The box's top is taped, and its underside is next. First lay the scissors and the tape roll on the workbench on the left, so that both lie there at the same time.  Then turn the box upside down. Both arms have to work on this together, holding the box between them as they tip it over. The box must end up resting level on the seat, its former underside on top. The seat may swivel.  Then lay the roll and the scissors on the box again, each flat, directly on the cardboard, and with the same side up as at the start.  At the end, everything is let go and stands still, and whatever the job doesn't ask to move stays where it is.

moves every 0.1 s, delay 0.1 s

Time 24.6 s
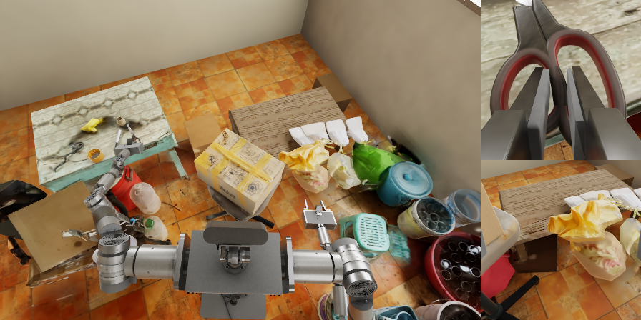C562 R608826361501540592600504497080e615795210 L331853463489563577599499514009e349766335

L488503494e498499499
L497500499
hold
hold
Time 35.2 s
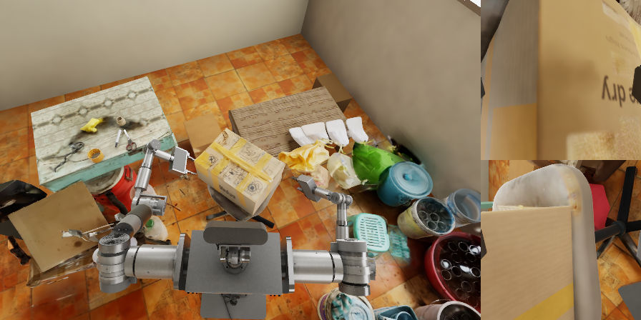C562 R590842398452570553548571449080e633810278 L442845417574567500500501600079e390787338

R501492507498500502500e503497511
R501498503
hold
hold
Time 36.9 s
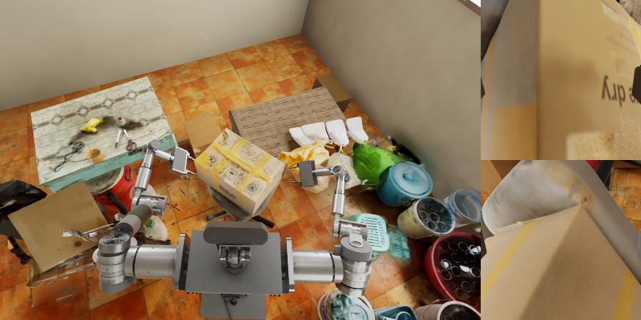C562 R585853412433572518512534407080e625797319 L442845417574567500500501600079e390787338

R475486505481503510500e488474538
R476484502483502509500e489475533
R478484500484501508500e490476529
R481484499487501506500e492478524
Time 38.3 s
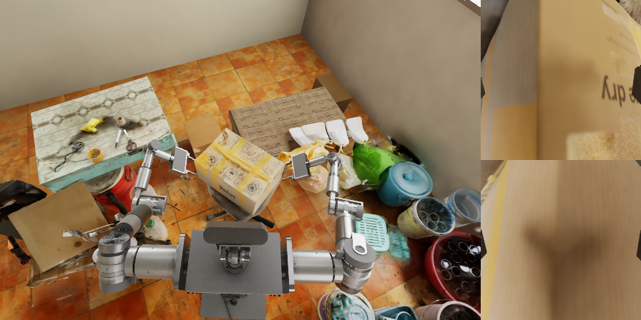C562 R572845412421562496505501400080e619783337 L442845417574567500500501600079e391787338

R493500498500500499490 L507500500500500500490
R492500498 L508500500
R493500498 L507500500
R494500498 L506501500
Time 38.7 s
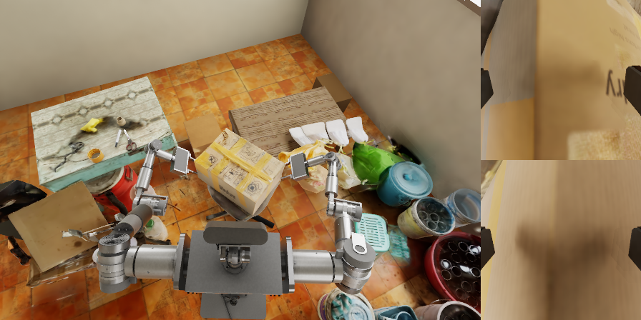C562 R569844411422562497505501400071e618785336 L445845417575566500500501600070e392787339

R495501498499501500500 L506501501500501501500
R495501498 L506500501
R495501498 L505500500
R496500499 L504500500
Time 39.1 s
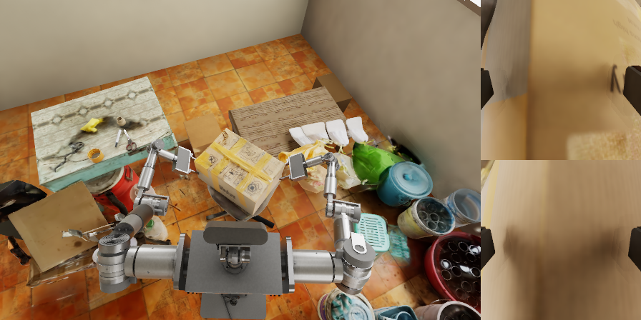C562 R567844411422562496505500400071e617786335 L447845417574567499501501600070e393787339

R496500499 L504500500
R497500499 L503500500
R497500499 L503500500
R497500499 L503500500
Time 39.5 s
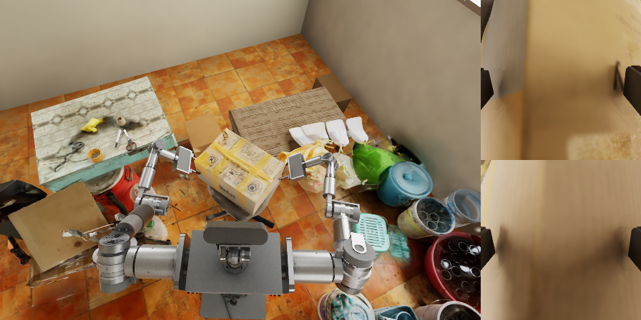C562 R566844411422563497504500400071e617787335 L448845417574567499501501600070e394787339

R497500499 L503500500
R497501499 L502500500
R497501499 L502500500
R497500499 L503501500500501500500
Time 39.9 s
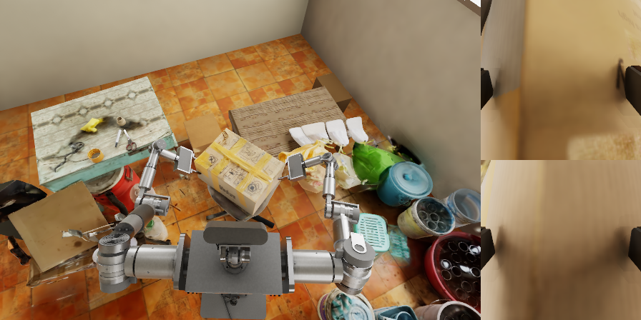C562 R566844411422563497504500400071e616787334 L449845417574567499501501600070e394787339

R496500499 L503500500
R496500499500501500500 L503499501
R496500498 L503500501
R497501498 L503500500
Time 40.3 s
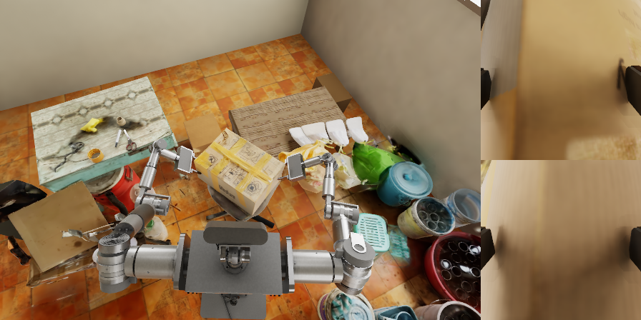C562 R565844410423563498503500400071e616788334 L449845418574568499501501600070e394787340

R496500499 L503500500
R496500499 L503500500
R497500499 L503500500
R497500499 L502500499
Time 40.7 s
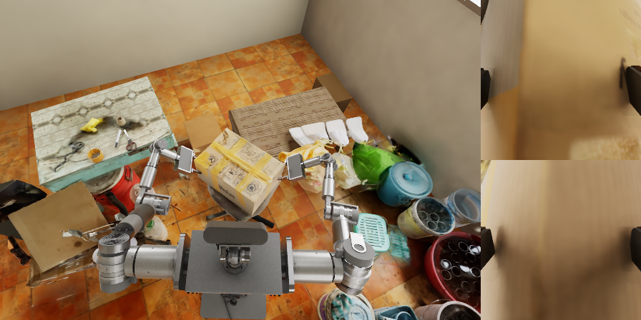C562 R565844410423563498503500400071e616789333 L450845418574568499500501600070e395787340

R497500499 L502500499
R498500499 L502500499
R498500499
R498500499
R498500500
R498500500
R497500499 L502499501
R497500499 L503499501
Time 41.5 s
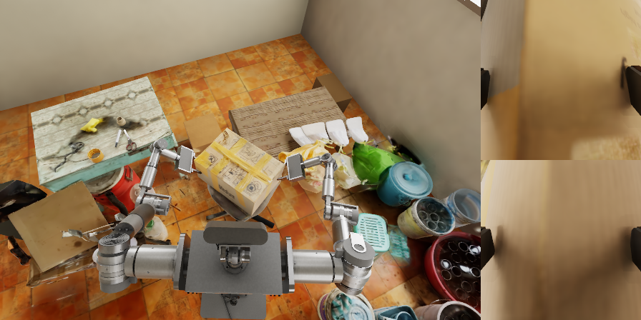C562 R565844410423563498503500400071e616789333 L450845418574568499500501600070e395787340

R498500500 L504499501
R498500500 L504500501
R497500500 L504500501
R497500499 L504499500
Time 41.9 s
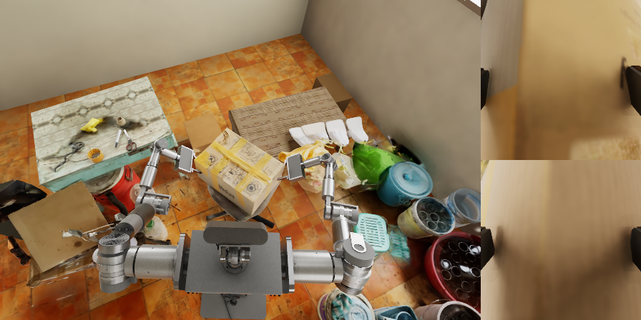C562 R565845410422563498503500400071e616789333 L450845419573568499500501600070e395786340

R498500499 L503499500
R498500500 L503500500
R497500500 L503500499
R497500499 L503500499
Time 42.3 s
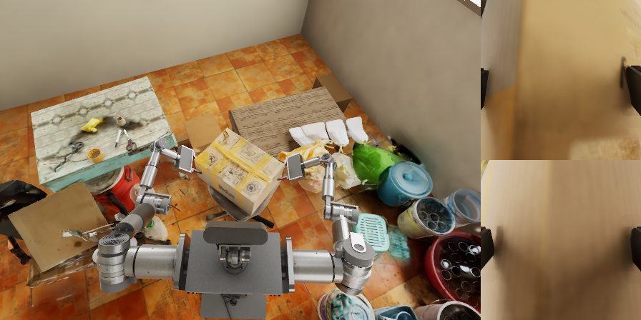C562 R564845410423563497503500400071e616789333 L450845419573568499500501600070e395786341

R498499500 L503499499
R498500500 L502499499
R498500500 L502500500
R498500500 L503500500
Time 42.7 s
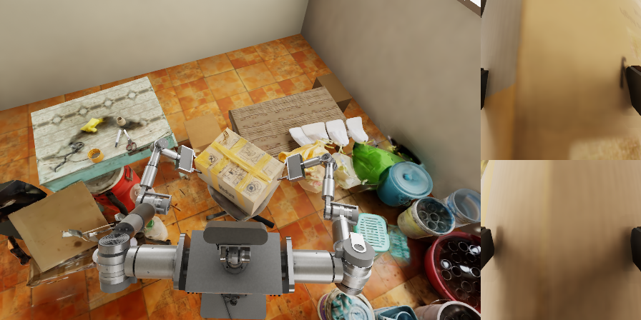C562 R564845410423563497503500400071e616789333 L450845419573568499500501600070e395786341

R497500499 L503499500
R496498499500501507500 L504497500501501493500
R496496500500501513500 L505496499501501486500
R498477497507500511500 L503473497508501488500
R499457495514499508500 L502451495516501492500
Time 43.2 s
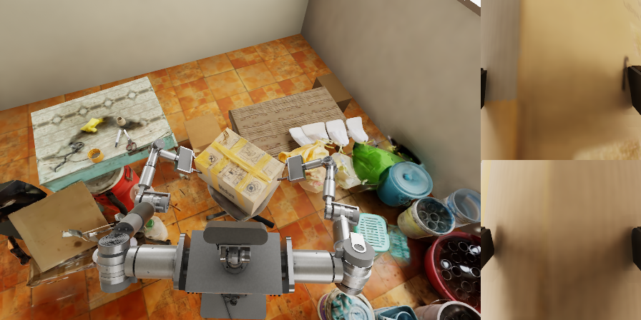C562 R564842409416554500503504400071e617790331 L450842418581559501500498600071e394788338

R498452493518499507500 L503446491520502493500
R498452492518499507500 L503446489520502493500
R498457491518498507500 L503451489520503494500
R498461492519498507500 L503455488520503494500
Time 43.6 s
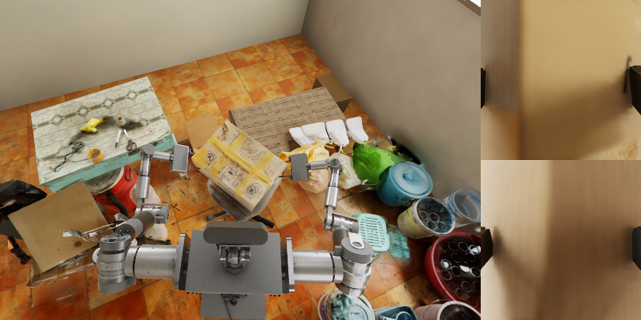C562 R564822407411544511504531405072e617798321 L451820416586548515500470595071e393797327

R499468492518498506500 L504462488520504494500
R499473491518498506500 L504468488519504495500
R498477492518497506500 L503472488519504495500
R498480492517496506500 L503474487519505495500
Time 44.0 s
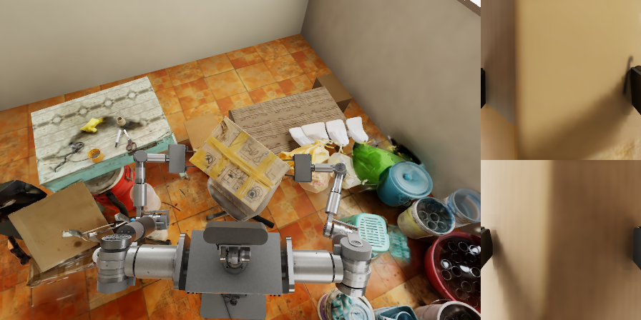C562 R564810404407533518504557418072e617802315 L451805412591536522501445584071e394802321

R498482493517496506500 L503478487519505495500
R499483493517496506500 L503480488519505495500
R499486494517496505500 L503483488519505496500
R499489495518495505500 L503486489519506496500
